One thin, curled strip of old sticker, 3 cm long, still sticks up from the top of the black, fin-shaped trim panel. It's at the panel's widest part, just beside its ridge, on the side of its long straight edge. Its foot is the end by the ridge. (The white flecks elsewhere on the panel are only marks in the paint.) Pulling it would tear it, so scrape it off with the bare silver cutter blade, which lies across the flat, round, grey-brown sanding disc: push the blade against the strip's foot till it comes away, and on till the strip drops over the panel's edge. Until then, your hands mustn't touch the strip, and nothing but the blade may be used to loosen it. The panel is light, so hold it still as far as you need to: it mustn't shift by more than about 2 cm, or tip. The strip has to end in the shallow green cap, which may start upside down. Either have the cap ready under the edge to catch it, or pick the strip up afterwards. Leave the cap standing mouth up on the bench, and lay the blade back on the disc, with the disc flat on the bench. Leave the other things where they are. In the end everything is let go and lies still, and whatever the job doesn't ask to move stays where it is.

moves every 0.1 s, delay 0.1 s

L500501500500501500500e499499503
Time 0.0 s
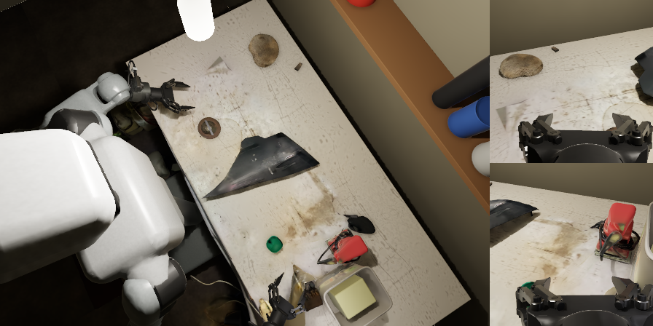C578 R543751197548562562579499439090e420731166 L448750371579558520522503403089e322707300

L502503499500504500500e497495511
L503507498501508501500e494490523
L503512497501512502500e492485534
L502516496501515502500e492480544
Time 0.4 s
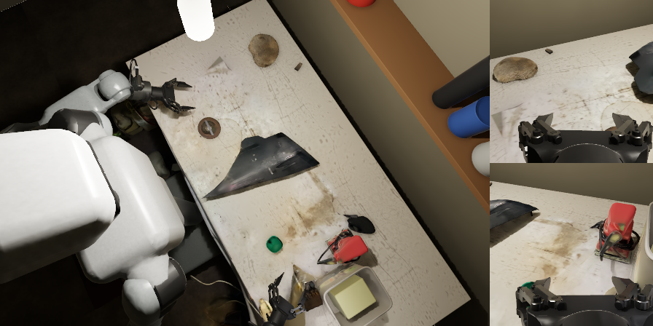C578 R543751197548562562579499439090e420731166 L450750370581557514514504401089e321704306

L501518496501518503500e494475553
L500520495500520504500e498471560
L500521496500522504500e504467566
L498522496500524504500e511464569
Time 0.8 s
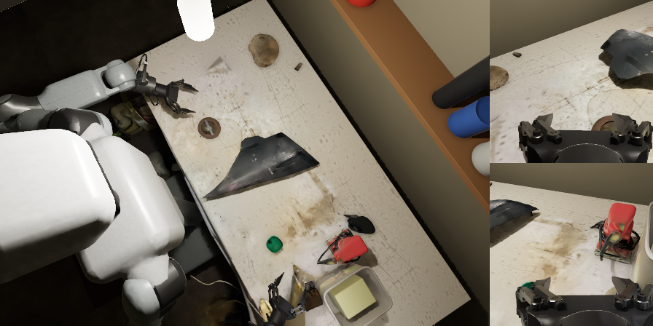C578 R543751197548562562579499439090e420731166 L452756368580559493487506401089e320694328

L496522497500525505500e519463569
L496521498501525505500e528463568
L496519499501525505500e535464565
L496517498500525505500e542467560
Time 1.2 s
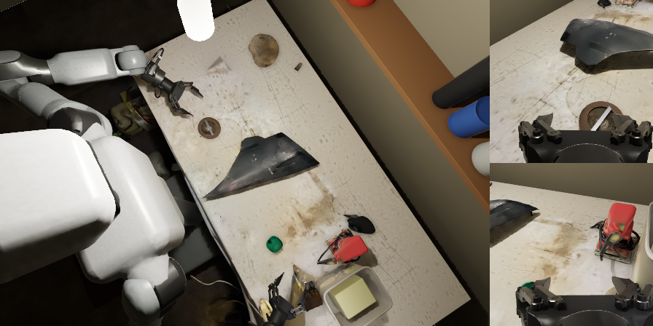C578 R543751197548562562579499439090e420731166 L453763366570563466452506413089e328680355

L498515500500524505500e548471554
L499514500500523504500e551474548
L500512500500521503500e552478540
L500511500500519504500e549483532
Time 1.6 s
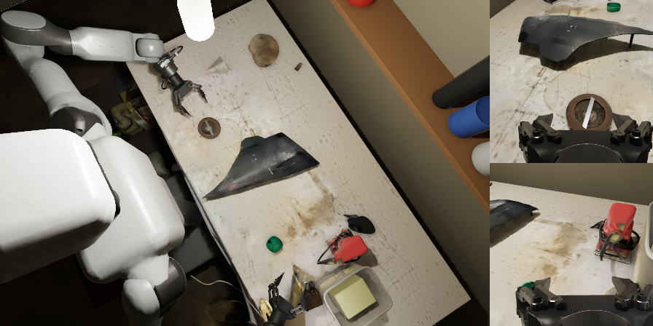C578 R543751197548562562579499439090e420731166 L455767364551565444425503434089e347668376

L503509500500517503500e546488526
L504506500500514501500e539490519
L501505502500510502500e529492513
L500504502500506502500e517496507
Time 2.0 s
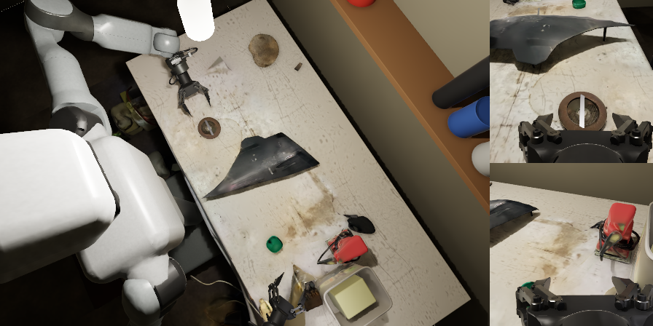C578 R543751197548562562579499439090e420731166 L457770363535566434412501453089e363663386

L500502501e507499503
hold
hold
hold
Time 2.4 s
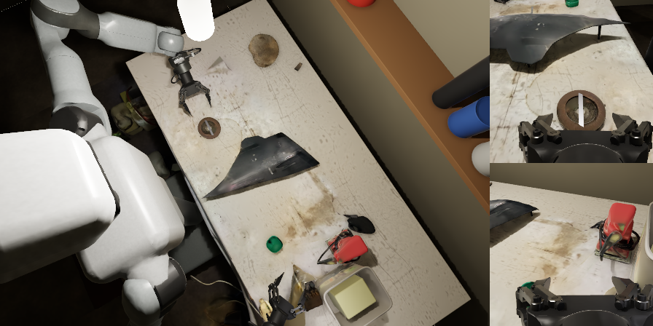C578 R543751197548562562579499439090e420731165 L457770363532567433410500457089e367662387

hold
R500501500499499500500e499498498
R501504502497498498500e496492491
R501508505495496497500e493482481
R498513510494493497500e490473472
R496517514493492496500e490464465
R491520519494492496500e491455462
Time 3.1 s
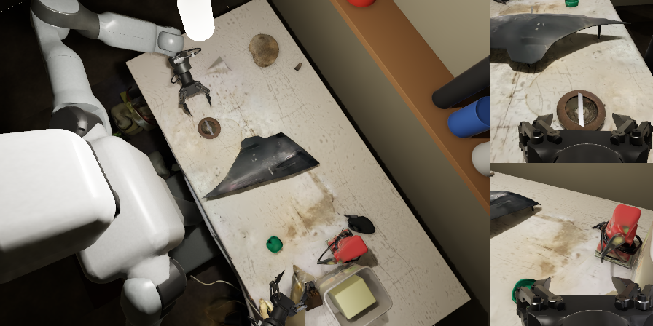C578 R545754200549562561582491444090e418723158 L457770363532567433410500457089e367662387

R484523525497491497500e493449460
R478525527499492499500e498444460
R473527527501495501500e503441462
R467527525503498503500e508441466
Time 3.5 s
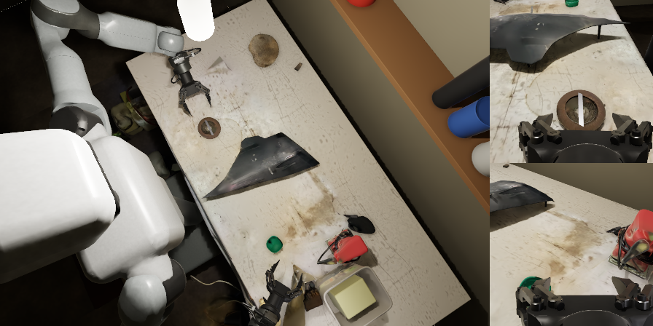C578 R541760209548560564586484451090e416704144 L457770363532567433410500457089e367662387

R463528520505500506500e512443471
R462527513505503507500e515448476
R465525506504505508500e516454481
R467522502503505508500e516463486
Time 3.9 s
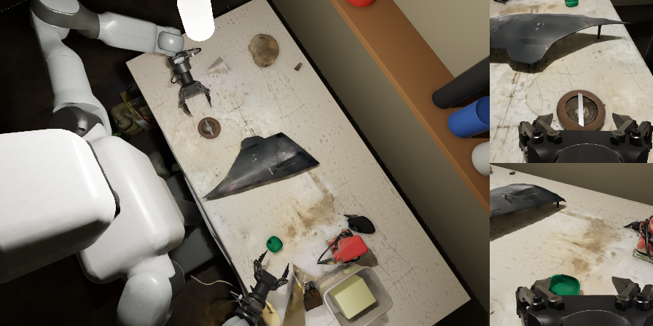C578 R531769216548557566584491446090e420684134 L457770363532567433410500457089e367662387

R474517499502504506500e513472490
R482512499501502504500e509483495
R491506500e504493498
R497502500
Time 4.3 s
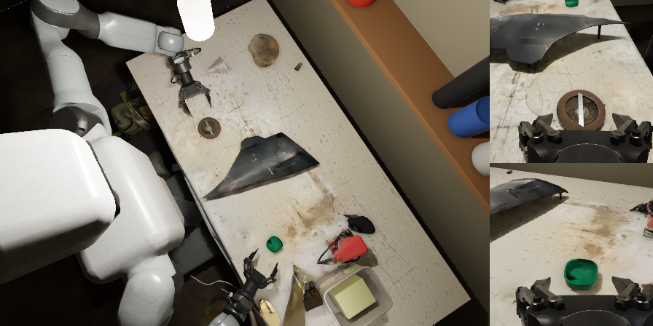C578 R523774215548559565581498442090e424674130 L457770363532567433410500457089e367662387

hold
hold
hold
R502504503 L502505497498500499460
R505508507 L503510493497500498460
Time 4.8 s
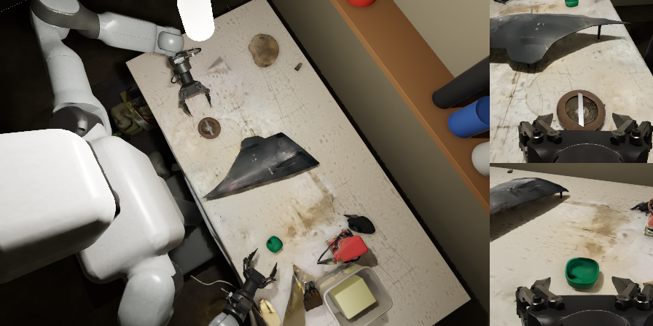C578 R522775215548559565581499442090e425675130 L457771363532566432410500457085e368662388

R512516514 L505520487494499497460
R517521518 L506527482491499496465
R517519520 L504529483492500497477
R516515519 L503527486494500498487
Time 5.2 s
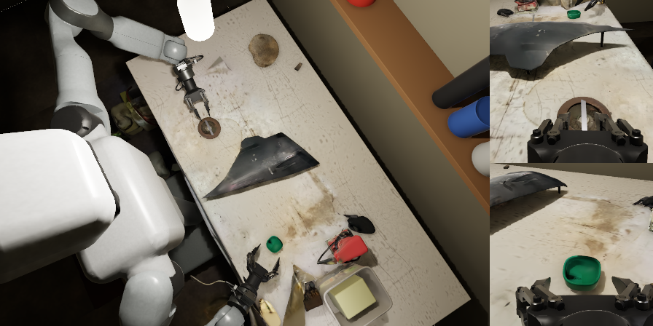C578 R527781220548559565581499442090e430681130 L461778357537557427410501456034e378664391

R513509516 L503520489496500499500
R511505513 L502515492
R507502509 L503510495
R504502506 L504507494
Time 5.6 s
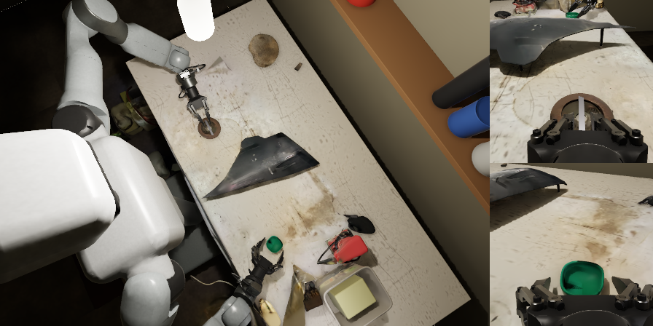C578 R531785225547559565581499442090e436688130 L462785353537553424410500456026e387668392

R502501503 L502505496
L501503497
R501500500500500500467 L501501499500500500474
R501500500500500500467 L501500500499500500474
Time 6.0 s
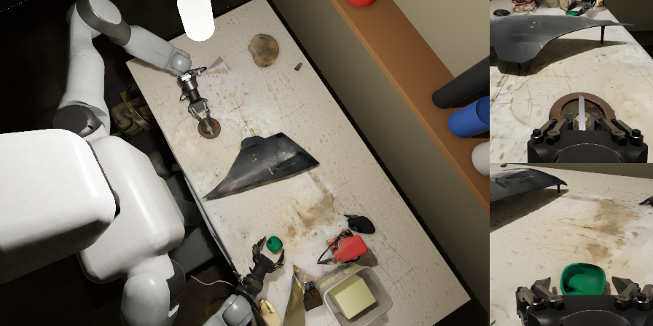C578 R531785226547559566581499442086e437689130 L462787351537553424410500456021e389669392

R501500500500500500476 L501500500500500499484
R501500500500500500493 L500501500500500499493
R500500500500500500495 L500500500500500500493
R500500500500500500495 L499500500500500500493
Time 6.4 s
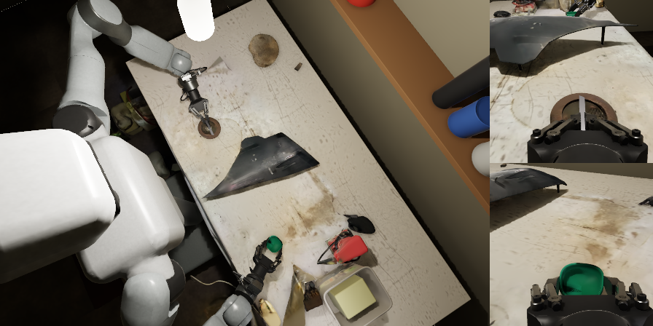C578 R532785226548559565581499442063e437689130 L463787351537553424410500456008e389669392

R500500500500500500495
R500500500500500500505
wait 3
R500495500 L499496500
R500489500 L500492500
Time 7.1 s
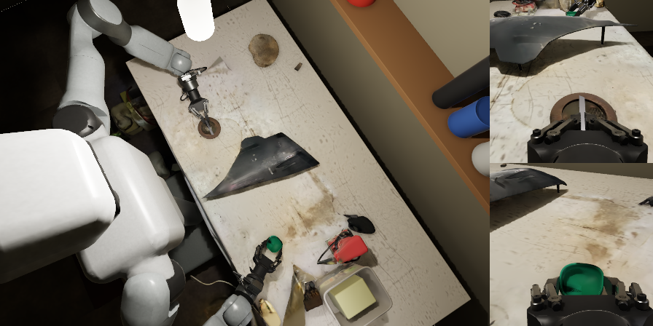C578 R532785226547559565581499442063e437689130 L463787351537553424410500456008e389669392

R501482506500497500500 L504482497501500501493
R501478511500495500500 L508473494502500501493
R504482529500486500500 L521463485506501502493
R506489544500478500500 L531458479509501504493
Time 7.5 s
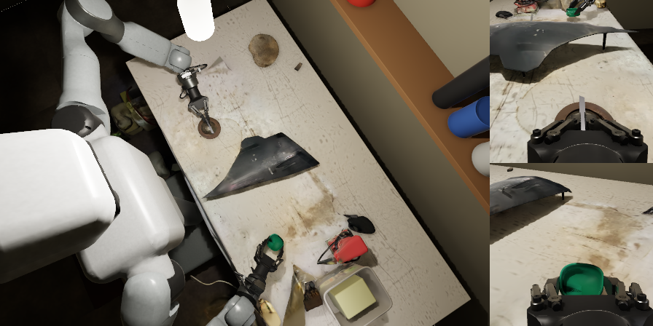C578 R532779230543559568585500447063e441686129 L464780351536557426411499455008e384665392

R511492553500474498500 L540454471510503503493
R512494556500473498500 L541458470512503504493
R512494556499472498500 L544467468513503505493
R515493555499472498500 L547473466514503505493
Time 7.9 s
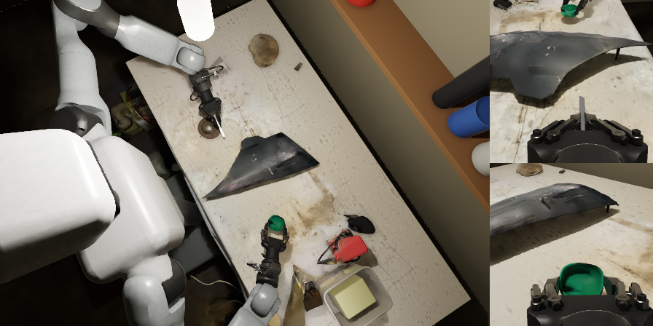C578 R533778250516559579598501479063e466689131 L479765342530571437410499456008e387657392

R517497552500477497500 L548483465515503506493
R517502553501481498500e521572543 L550489464516503506493
R516507553502489498500e505578546 L551493465517503507493
R516508551505498499500 L552494466517503507493
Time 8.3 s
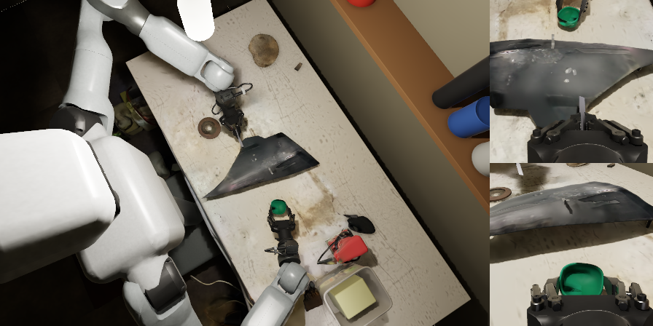C578 R537780267493562578600500509063e483703142 L498760329521587454409500458008e413649389

R505510533504500500500 L552494470516503506493
R502509520e490532523 L549495472514502506493
R502504510e487524516 L536496480510501504493
R502499506 L524497487506500502493e538478465
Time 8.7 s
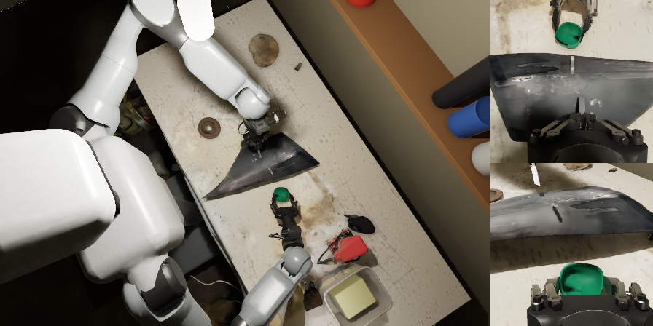C578 R539784278492560580599499511063e482719154 L517758317511596474408500461008e443642377

R500499502 L510500495503499501493e520480478
Re495506503 L506499502
Re495505503 L501501503
hold
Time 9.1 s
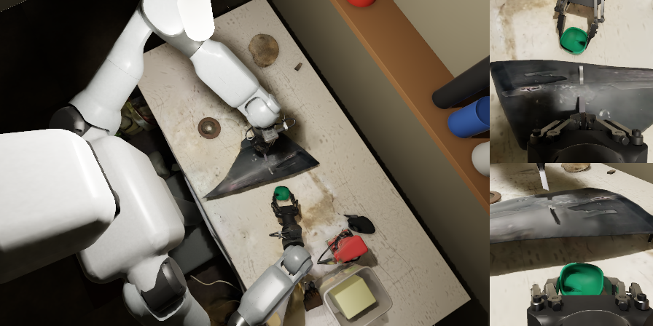C578 R540784278492559580599499510063e480723156 L521757315510597478408500461008e451637370

hold
hold
hold
hold
hold
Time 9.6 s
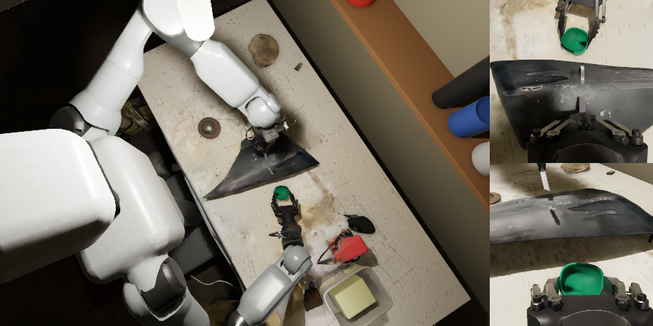C578 R540784279493559581599499510063e479723156 L521757315510597478408501461008e451637369

hold
R498500505
R495501510500501500500
R496500508
R497500504
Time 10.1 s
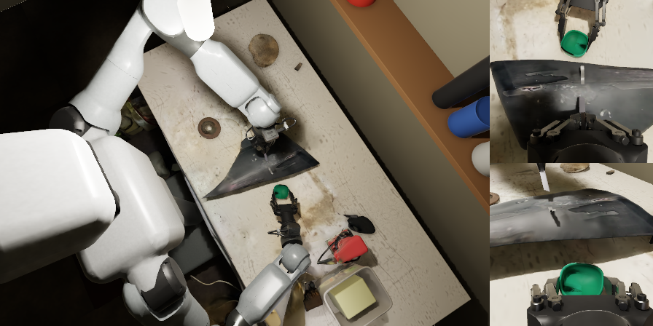C578 R539784280493559581600499509063e479724157 L521757315510597478408500461008e451637369

hold
hold
R497501504499497500500
R495502507499493501500
R496501510500493500500
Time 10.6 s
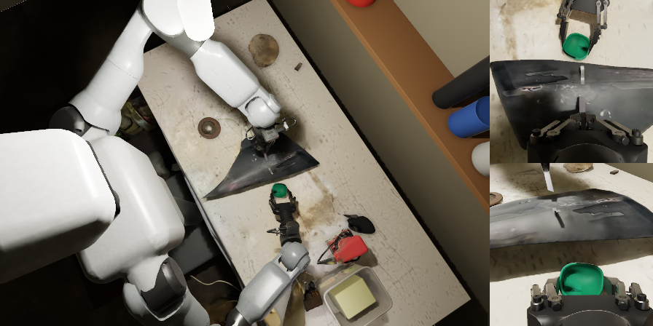C578 R537785282490559580599499513063e479725158 L521757315510597478408500461008e451637369

R499502510500496499500e506508513
R498502508500498500522e501508510
R499501507500499501522
R500501503500500500517
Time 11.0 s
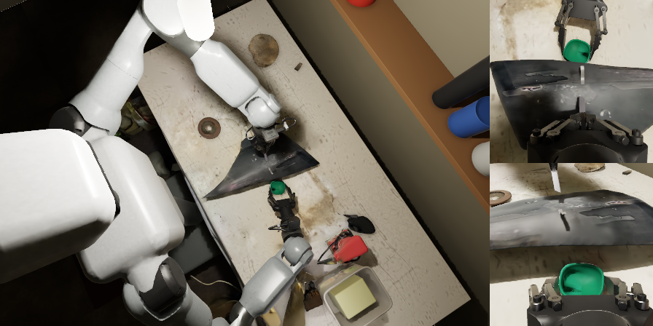C578 R536786285486560579598499518073e481727161 L521757315510597478408500461008e451637369

R501500502500500500505
hold
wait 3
R501496495
R502493490
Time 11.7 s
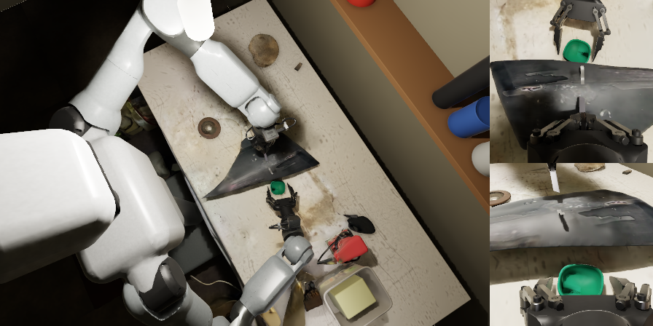C578 R536785285486560579598500518084e482727161 L521757315510597478408500461008e452637369

R502486481 Le505487490
R501481475500501499500 Le506484488
R489476478500504499487e474491478 L501499504
R476473483499507500487e461495477
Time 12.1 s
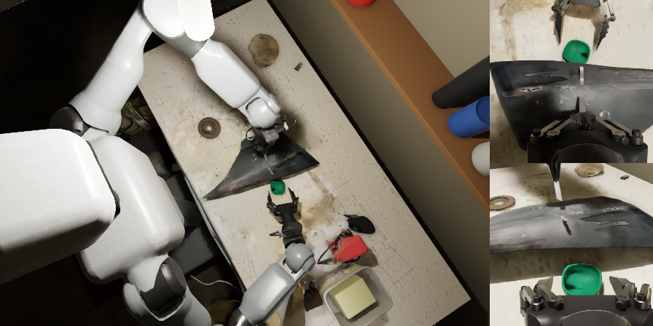C578 R536779279487559579599499517082e479723156 L521757315510597478408500461008e453634367

R457469495500509500470
R448468502500510500477 Le505487488
R444474516501507501460 L500500499e506486487
R449478528501504501471 L500501501
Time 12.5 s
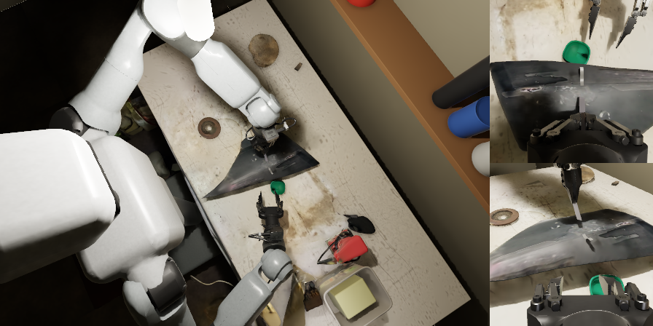C578 R521768277498560580600499503050e463722149 L521757314510597477408500461008e453632366

R457486539501502500460 L500503498500501500493
R462490545502500500469 L501504496
R474500535502499500480 L501504495
R485508524 L502504496500501500493
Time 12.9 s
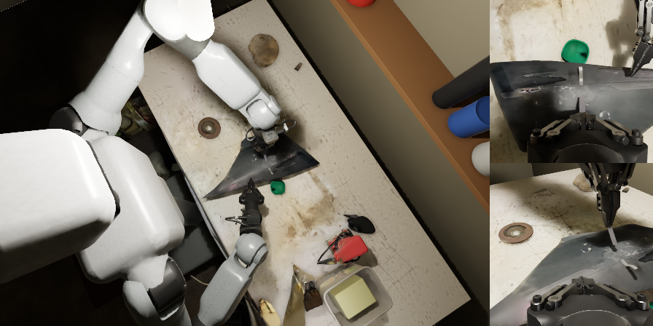C578 R506764291500560580600499500001e456727153 L521758314510597478408500462008e454631364

R494513511e489513514 L503504496e508496490
R497511505e485512513 L503504496e507496490
R500506502 L503502499
R501506500 L503501499
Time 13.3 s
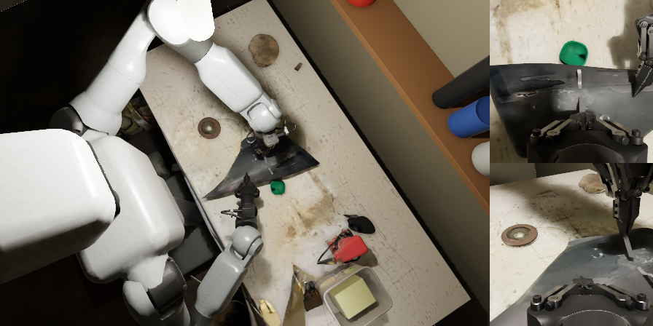C578 R503767296500559581600499501000e453731158 L522760312509597478407500463008e456632362

R501505498
R501505497e493504505
R501505497e493504505
R501505498
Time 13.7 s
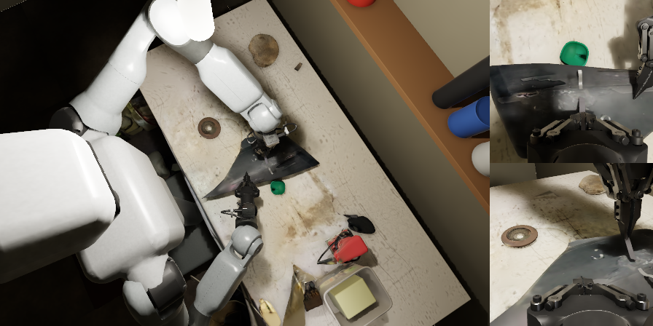C578 R503767296500558581600499501000e452732159 L522760312509597478407500463008e457632362

R501505497
R501505497
R501505497
R501505497
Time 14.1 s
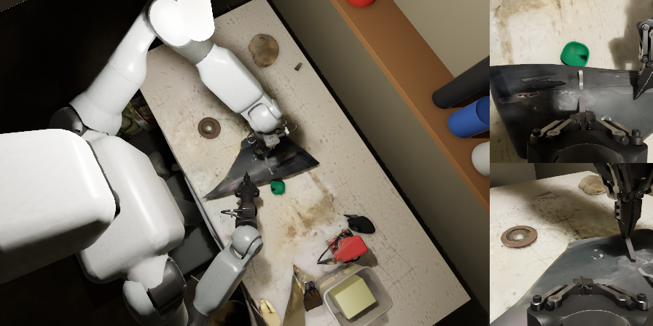C578 R503767296500558581600499501000e451733159 L522760312509597478407501463008e457631361

R501505497
R501505497 L499501500
R501505497 L499503500
R501505497 L499504500
R501505497 L498504499
R501505497 L499504500
R501505497 L499504500
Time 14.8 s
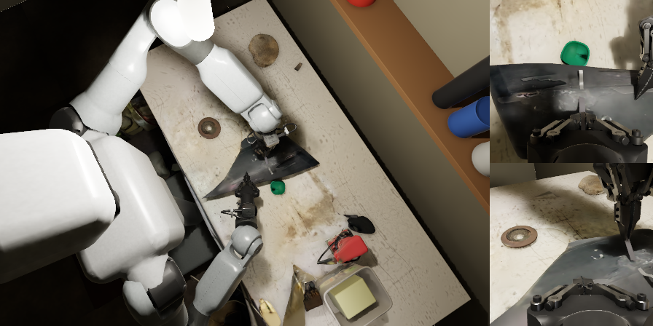C578 R503767296500558581600499501000e451733159 L522761312510597478407501462008e457632361

R501505497 L500504500
R501505497 L500500500
R501505497 L500500500
R501505497
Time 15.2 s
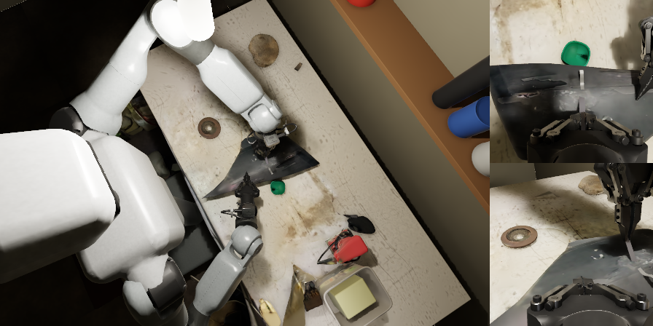C578 R503767296500558581600499501000e451733159 L523761312510597478407501462008e458632361

R501505497
R501505497 L500501498
R501505497 L500501495
R501505497 L501501493
R501505497 L501502492
R501505497 L502502493
R501505497 L502502493
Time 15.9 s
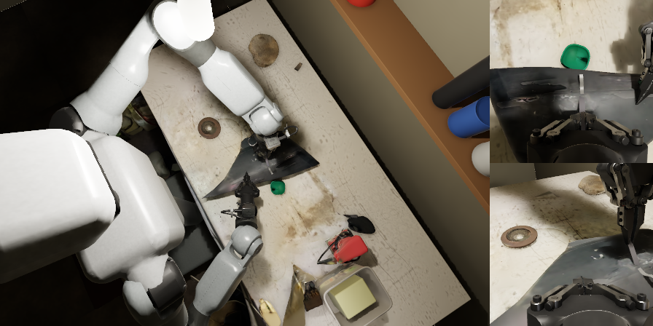C578 R503767296500558581600499501000e451733159 L523762310510597478407501463008e459632360

R501505497 L502502493
R501505497 L502503493
R501505497 L502503493
R501505497 L502503494
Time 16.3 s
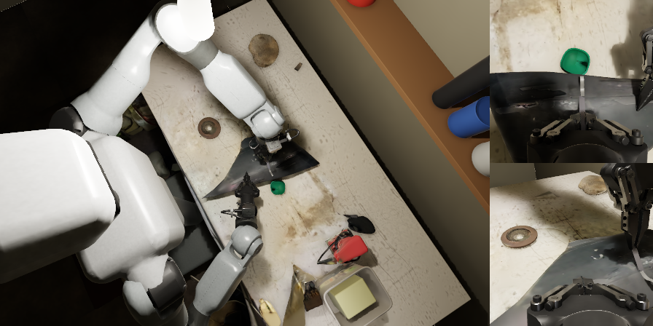C578 R503767296500558581600499501000e451733159 L524762308509597478407501463008e460633359

R501505497 L502503494
R501505497 L502503494
R501505497 L502503494
R501505497 L502503494
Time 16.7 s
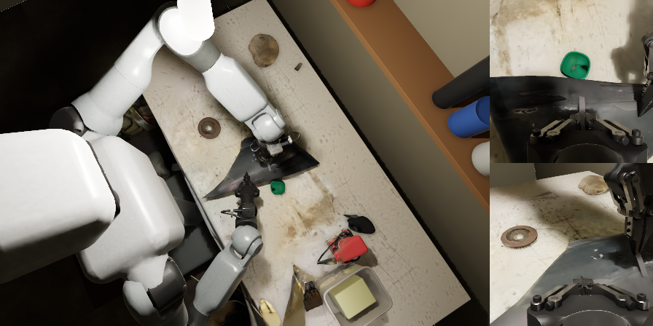C578 R503767296500558581600499501000e451733159 L525763306509597478407501463008e462634358

R501505497 L501502496
R501505497 L502502496
R501505497 L502503495
R501505497 L502502496
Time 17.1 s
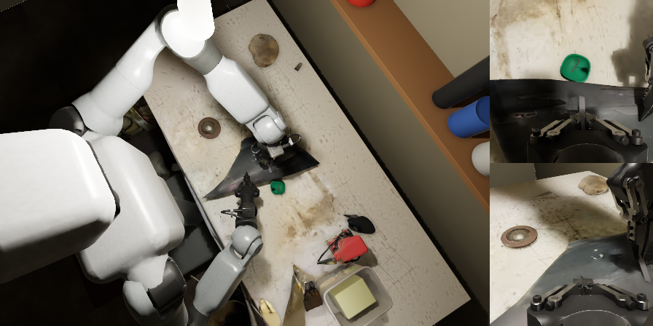C578 R503767296500558581600499501000e451733159 L526764304509597478407501463008e463635357

R501505497 L500501498
R501505497
R501505497
R501505497
R501505497
R501505497
R501505497
R501505497
R501501497 L499496502
R501498497 L498492504
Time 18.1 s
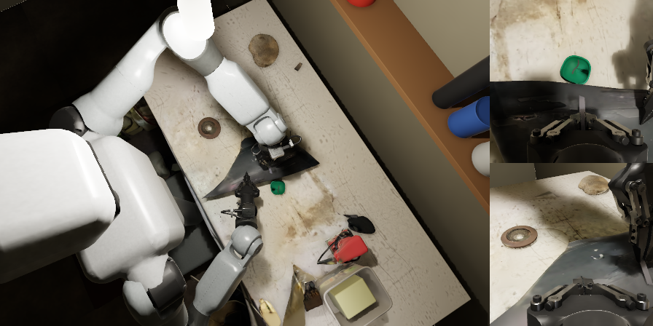C578 R503767296500558581600499501000e451733159 L526764303509597478407500463008e462635357

R501491491499500500514 L488488514497500498493
R501483486499500500510e489498498 L477488522494499497493
R501481467500500500540e480486484 L461496532490499496493
R502482453501501499538 L451502534487499495493
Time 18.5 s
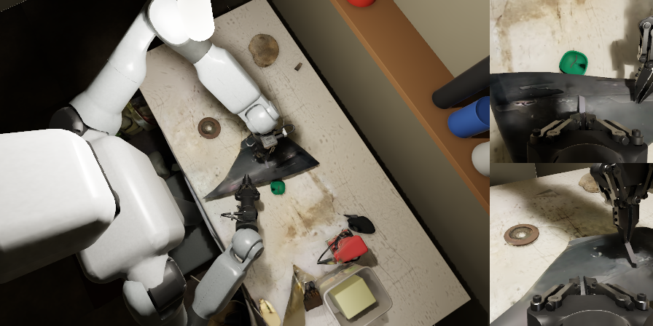C578 R503764291499559580600500501013e449730157 L521760310514595472408502462008e453633365

R502489444499501499540 L444507537486498496493
R500490446498500500540 L444506535486499495493
R500494460498500500540 L445505536485499495493
R501497474499500499528 L445505536485498495493
